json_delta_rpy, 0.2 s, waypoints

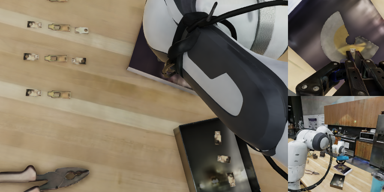R 598 -56 34, 0 -2 -100, -48 88 -2, 11. Camera 297 206 695, 27 -27 -92, -7 -96 26

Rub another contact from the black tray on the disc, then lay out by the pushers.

{"arm": {"position": {"x": -3.5, "y": 11.8, "z": -4.0}, "rotation": {"roll": 1.0, "pitch": 0.2, "yaw": -24.0}, "grip": 0.00}}
